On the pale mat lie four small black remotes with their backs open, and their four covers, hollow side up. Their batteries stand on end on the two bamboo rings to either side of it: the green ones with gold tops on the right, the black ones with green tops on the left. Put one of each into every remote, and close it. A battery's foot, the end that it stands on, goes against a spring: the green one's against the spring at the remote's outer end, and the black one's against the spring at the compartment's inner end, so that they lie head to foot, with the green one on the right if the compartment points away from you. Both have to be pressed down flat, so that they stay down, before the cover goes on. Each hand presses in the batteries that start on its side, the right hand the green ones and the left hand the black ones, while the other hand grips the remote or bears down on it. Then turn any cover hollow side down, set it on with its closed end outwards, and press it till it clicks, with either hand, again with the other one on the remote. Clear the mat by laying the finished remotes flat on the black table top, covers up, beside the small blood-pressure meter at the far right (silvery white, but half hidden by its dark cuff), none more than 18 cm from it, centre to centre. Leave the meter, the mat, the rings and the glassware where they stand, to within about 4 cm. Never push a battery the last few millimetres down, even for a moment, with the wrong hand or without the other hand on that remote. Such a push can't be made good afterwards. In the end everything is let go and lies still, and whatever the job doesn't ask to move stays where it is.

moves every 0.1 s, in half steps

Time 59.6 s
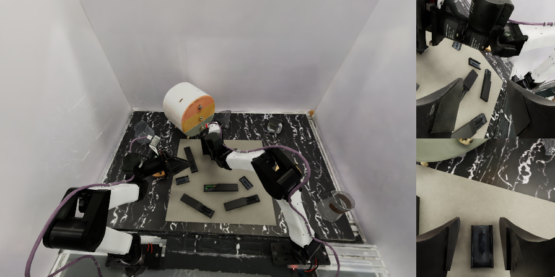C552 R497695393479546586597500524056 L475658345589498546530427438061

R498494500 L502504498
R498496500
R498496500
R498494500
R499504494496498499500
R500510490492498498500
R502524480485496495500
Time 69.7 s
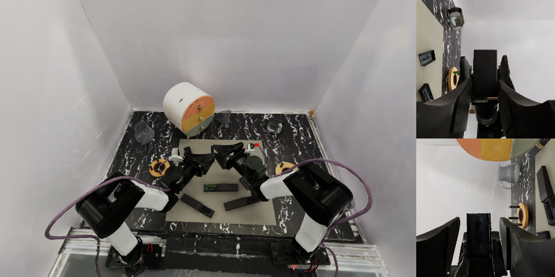C552 R503661362442501582500600498056 L500661353556499583501400499033

R529488496 L483490503
R541488488 L480490500
R552496484504498499500 L474494499504502501490
R553502480507496495500 L470500496507504505490
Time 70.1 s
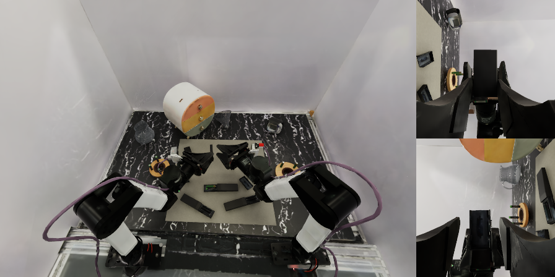C552 R508660361442500582500600500056 L498660354556498583501400498033

R539512477512490490500 L473518493511512514490
R527520475518484483500 L480524490517518520490
R512522472525476476500 L490516490528526524490
R502528470532472472500 L498518489533530529490
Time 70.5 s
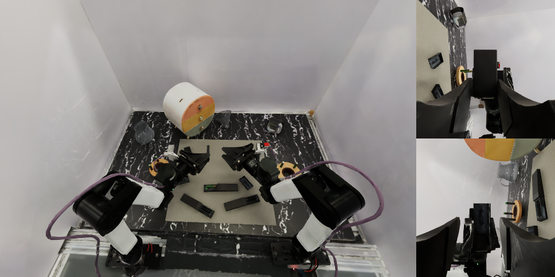C552 R513660359438498579504600506056 L495662354561498580507401492033

R493534472535470468500 L501522486537534532490
R489538471535468466500 L503516484540536534490
R491536472538468465500 L503510486542538533490
R491532472540468465500 L504508489544538533490
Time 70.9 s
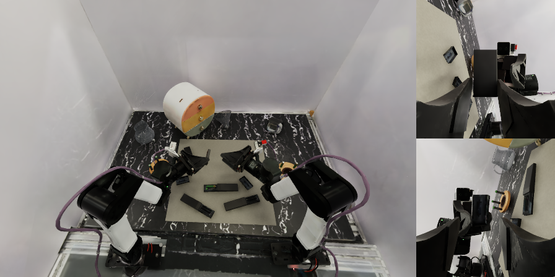C552 R512664355427496568516596523056 L494667353572499569521405477033

R493532474540468465500 L502512488542538533490
R491534476540468465500 L502522488540538534490
R492532478542468465500 L500528488538536536490
R492532480542468465500 L500534490535536538490
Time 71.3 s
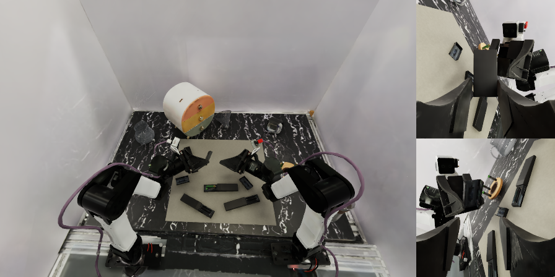C552 R511668351417497556525587542056 L494667352583498555529416454033

R492530480542468465500 L498534489535534538490
R494530480540468465500 L496532489535534538490
R494536480538470465500 L494534489533534539490
R496540481536470464500 L494534489533534539490
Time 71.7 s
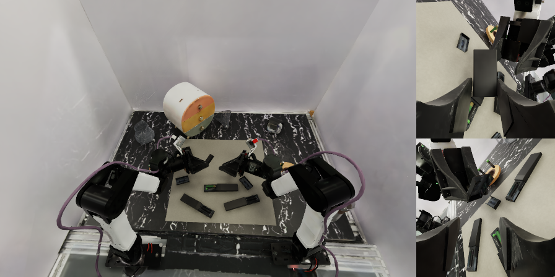C552 R509671348409499542529572563056 L494671352591505541533431435033

R494540478534470464500 L492532488533534539490
R494538478534470464500 L492526488533534537490
R494534478536470464500 L491526486533534537490
R494536476536468464500 L491528486533534537490
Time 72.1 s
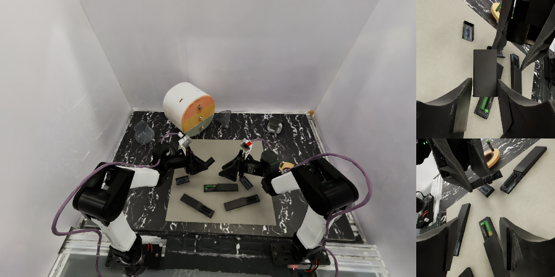C552 R508676345405508529529552580056 L493675351595517527532452418033

R495540475534468464500 L489530484531536537490
R497542475532468463500 L489532482529536536490
R496544471530468463500 L490534478528536536490
R496544469530466463500 L489538473528536536490
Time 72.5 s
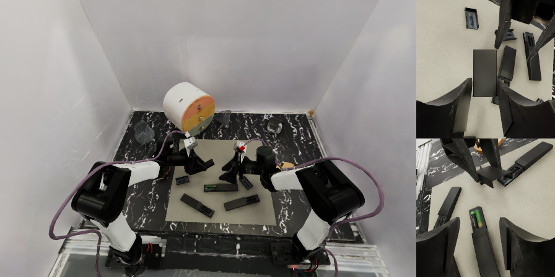C552 R508680343404519519524531592056 L492679352594530517526472407033

R496544467530466463500 L485540473525536538490
R499544463530466463500 L487542471525536538490
R499544463527468465500 L489544471525536538490
R501542464527470465500 L489548471523534539490
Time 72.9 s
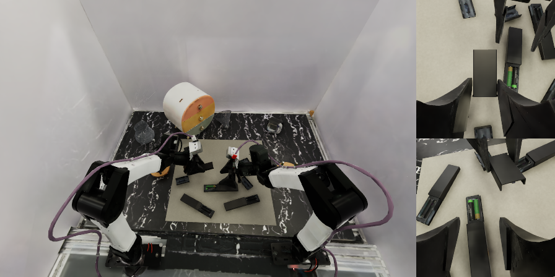C552 R507685340405530509514514598056 L491681351591540510515490402033

R505532474518478473500 L489544473512524531490
R506528479515482474500 L488542477509520528490
R508524481514484478500 L488538479506516524490
R508522481510488482500 L489532482502512519490
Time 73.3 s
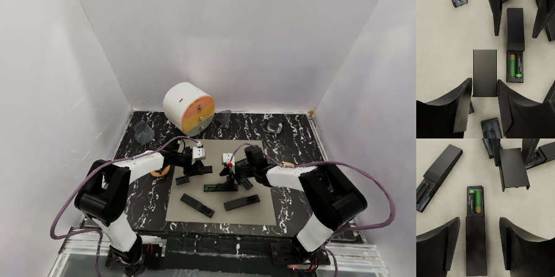C552 R507689337409540504505502600056 L491685350586551504504502400033

R506520479503490484500 L492528480497508516490
R507518483498494487500 L492526478494506511490
R509516484496496489500 L494524478492504511490
R507514485493498493500 L496520481490502508490
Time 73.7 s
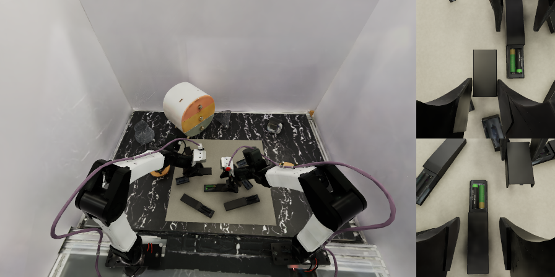C552 R507692335411545502501498600056 L490686349584555503500505400033

R505510487493498493500 L496520481490502508490
R505508487493498495500 L498518481489502506490
R505508487493498495500 L497516483489500506490
R504506489493500496500 L499516484489500504490
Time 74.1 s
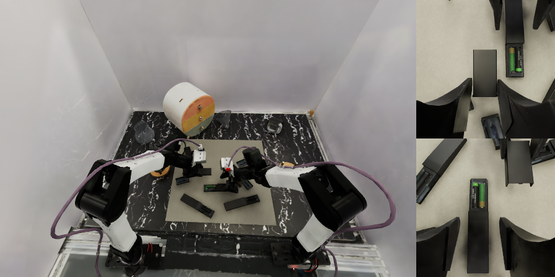C552 R507692335411546501501498600056 L489687348583555503500505400033

R502506488493500496500 L499516484489500504490
R502506490493500496500 L499514485491500504490
R502504492495500497500 L498510487491500502490
R501502496 L497504493
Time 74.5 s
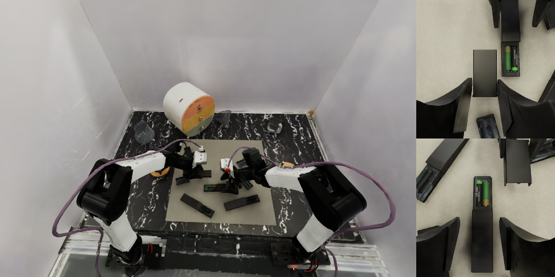C552 R508693333412547500500501600056 L489689347582557500499501400033

hold
R500496502
R497496504
R497496504
R497496504
R500496502
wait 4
R500504502 L502494498502500498490
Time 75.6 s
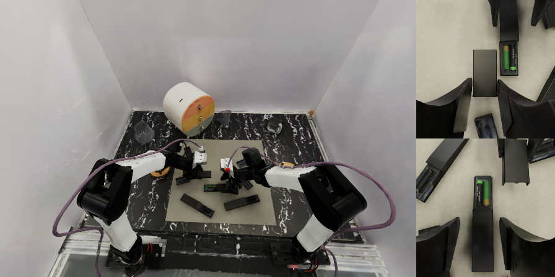C552 R508693333412548500500501600056 L489689346582557500499500400033

R500508502 L505490493504500499490
R500520502 L508496481
R500530502 L512500472
R500540502 L514504460
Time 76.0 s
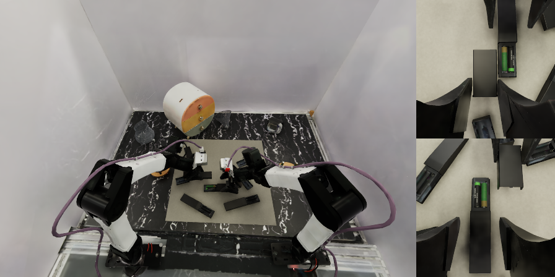C552 R507693334412547501500499600056 L490689345582557500500500400033

R503550496496498499500 L513506454507498497490
R505552493 L512504458509498498490
R506548491 L513504464509496498490
R507540487 L513504474509496498490
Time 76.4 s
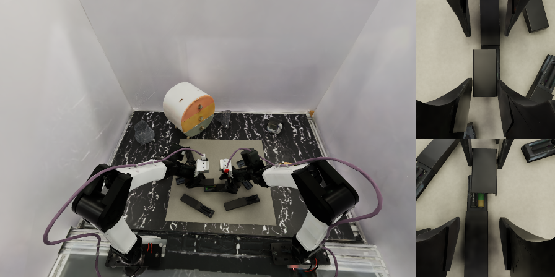C552 R507696336412547501500499600056 L492692337583556498499498400033

R507534485 L514508480509496498490
R507532483 L509512487508496500490
R510532482495498497500 L507512495508496500490
R510534482493498496500 L505514497506498501490
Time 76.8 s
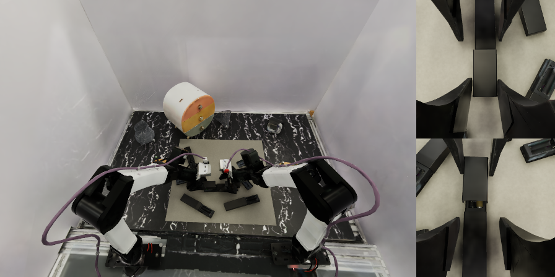C552 R507698335411546501500498600056 L494693336583556500500499400033

R509530484493498496500 L502514498
R504516489 L503522495
R501504494 L504528493
R498496498502498502462 L504528491
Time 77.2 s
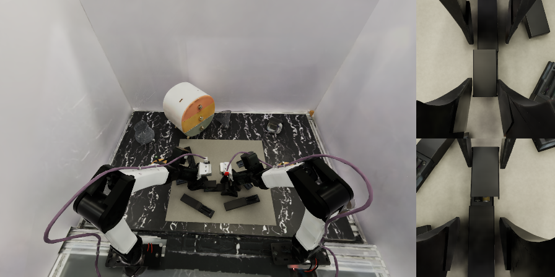C552 R508701334412548499500501600056 L495694336584555500500501400033

R498496500502498502462 L502526490
R498496500500498502473 L498520491
R498496500500500502485 L498518491
R498496500500500502485 L496518491
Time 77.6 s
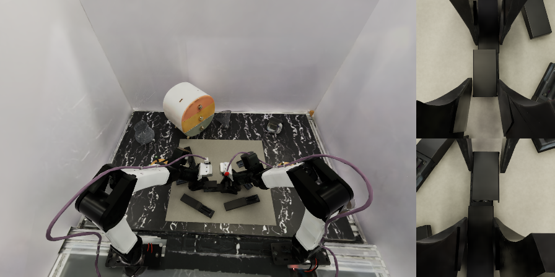C552 R508701334412548499499501600034 L496695336584555500500501400033

R498496500500500502485 L496518491
R498496500 L496516491
L499508496
hold
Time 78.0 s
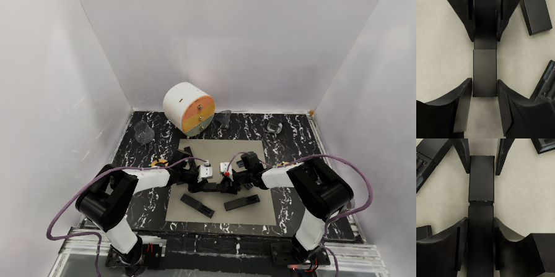C552 R508701333412547499499501600034 L495697335583556501500501400033

hold
hold
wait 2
L498502498
L501504496500500502490
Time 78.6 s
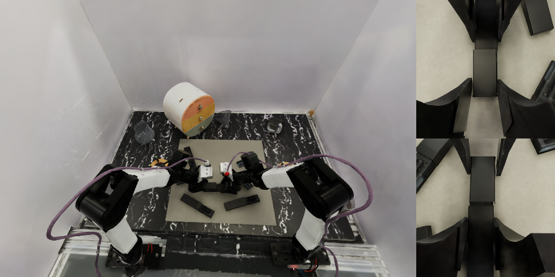C552 R508701334412547499499500600034 L495697335583556501501501400033

L501508496
L500510498
L500510500
L502512502
